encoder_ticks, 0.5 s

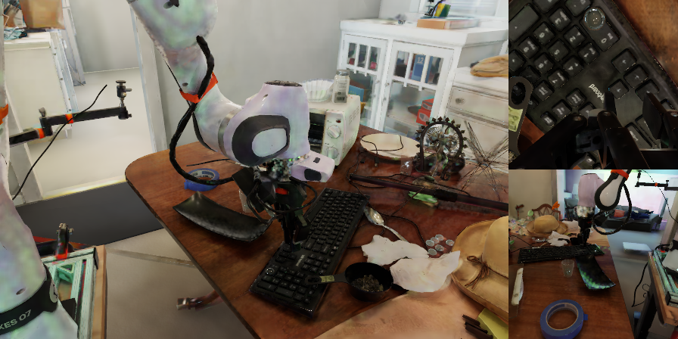R joints 11 14 -4 -140 -9 157 14, 499 48 54, 5 -7 -100, -1 100 -7, 30. Camera 226 -481 542, 30 84 -46, 94 -34 -1
2168,2209,2000,460,1947,3840,2205,30

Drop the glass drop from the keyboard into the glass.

2165,2164,1983,378,1932,3876,2200,31
